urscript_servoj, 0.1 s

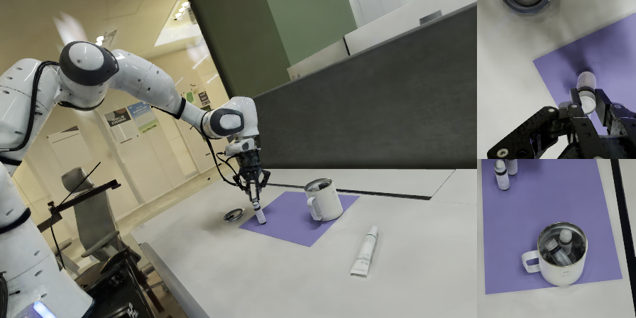R joints 17 49 -13 -92 20 123 107, 603 73 86, -28 6 -96, 87 -41 -28, 22. Camera 180 -693 407, 48 86 -19, 77 -51 -39
servoj([0.2975, 0.8611, -0.2354, -1.6132, 0.3513, 2.1492, 1.8681])
rq_move(191)

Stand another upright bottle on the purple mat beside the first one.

servoj([0.2988, 0.8562, -0.2364, -1.6225, 0.3503, 2.1498, 1.8687])
rq_move(255)
